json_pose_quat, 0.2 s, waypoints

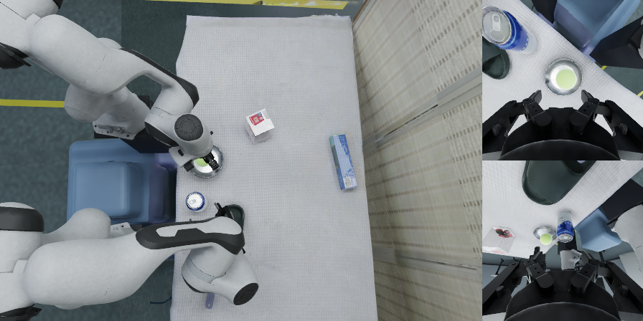R 307 -134 201, -39 59 -71, -84 -55 0, 85. L 298 74 120, 2 1 -100, -59 80 0, 85. Camera 426 -173 1243, 0 19 -98, 100 -1 -1
{"right": {"position": [0.307, -0.134, 0.201], "rotation": [0.181, -0.813, 0.440, 0.336], "gripper": 0.085}, "left": {"position": [0.298, 0.074, 0.120], "rotation": [0.009, -0.313, 0.950, 0.003], "gripper": 0.085}}

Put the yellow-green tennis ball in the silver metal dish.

{"right": {"rotation": [0.182, -0.813, 0.440, 0.336]}, "left": {"position": [0.287, 0.073, 0.122], "rotation": [-0.001, -0.307, 0.952, 0.002]}}
